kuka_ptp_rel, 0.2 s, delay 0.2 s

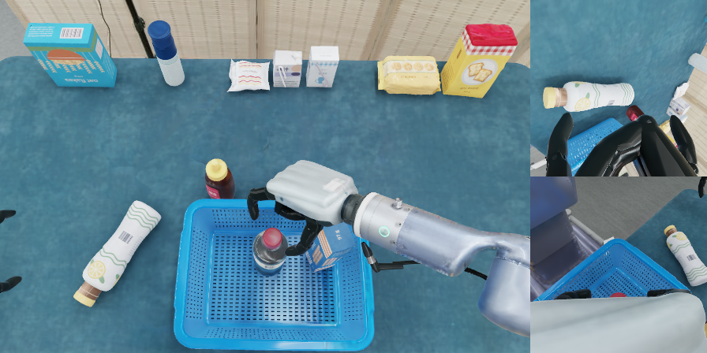R joints 75 -45 10 -109 -90 25 45, 349 -14 274, -50 51 -70, 70 71 1, 62, tips -15 86 127, -26 137 142, -29 79 90, -40 82 72, -55 80 61. L joints -4 -66 -4 -92 87 87 4, 326 415 182, 47 -44 -76, 85 1 52, 102, tips 21 69 139, 32 158 137, 32 78 86, 43 81 68, 57 78 58. Camera 214 4 832, 37 0 -93, 4 -100 2

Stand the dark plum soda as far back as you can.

R: PTP_REL {A1 -1.22, A2 -3.13, A3 -0.33, A4 0.71, A5 2.56, A6 0.70, A7 -4.54}
R: GRIP(62.9)
